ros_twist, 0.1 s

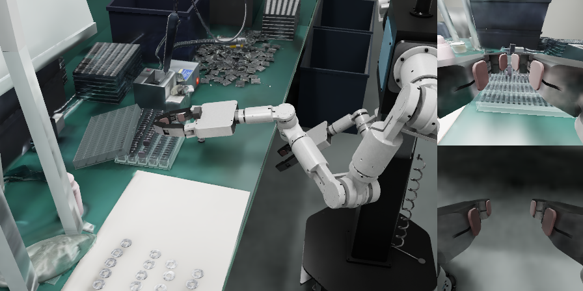R 410 -438 -418, 74 0 -67, 0 -100 0, 101. L 814 164 126, 98 4 -21, 4 -100 0, 20. Base. Camera 309 1676 1165, 15 -80 -58, -98 -19 0

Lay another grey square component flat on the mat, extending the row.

right_twist: {linear: {x: 0.000, y: 0.000, z: 0.000}, angular: {x: 0.00, y: 0.00, z: 0.00}}
right_gripper: {position: 0.101}
left_twist: {linear: {x: -0.055, y: -0.039, z: 0.001}, angular: {x: -0.04, y: 0.03, z: -0.01}}
left_gripper: {position: 0.020}
cmd_vel: {linear: {x: 0.000, y: 0.000}, angular: {z: 0.00}}
